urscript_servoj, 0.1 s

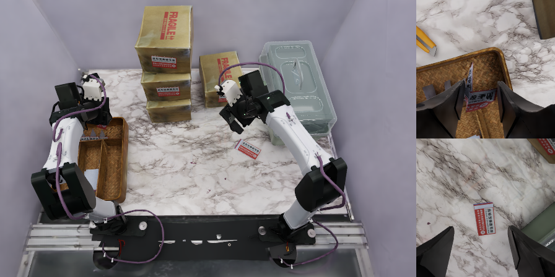R joints 27 96 92 -54 -10 -26, 350 -111 195, 38 40 -83, 80 -59 9, 69. L joints 19 85 67 -29 20 19, 374 392 157, 70 -10 -71, -13 -99 1, 40. Camera -133 -19 982, 46 1 -89, 4 -100 1
servoj([0.4653, 1.6755, 1.6081, -0.9378, -0.1736, -0.4531]) # right
rq_move(42) # right
servoj([0.3347, 1.4806, 1.1647, -0.5138, 0.3408, 0.3295]) # left
rq_move(130) # left

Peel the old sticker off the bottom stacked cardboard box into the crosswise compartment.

servoj([0.4601, 1.7499, 1.5629, -0.9635, -0.1479, -0.5020]) # right
rq_move(37) # right
servoj([0.3348, 1.4789, 1.1643, -0.5157, 0.3417, 0.3272]) # left
rq_move(162) # left
